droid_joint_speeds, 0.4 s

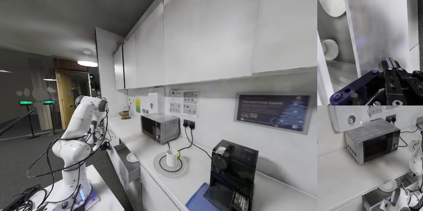R joints 17 24 38 -139 -87 129 59, 350 332 -96, 59 -22 -78, -72 28 -63, 0. Camera -68 -763 562, 76 63 -14, 64 -77 -1

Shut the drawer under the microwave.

[0.02, 0.11, -0.14, 0.14, -0.22, -0.10, 0.02, 1.00]
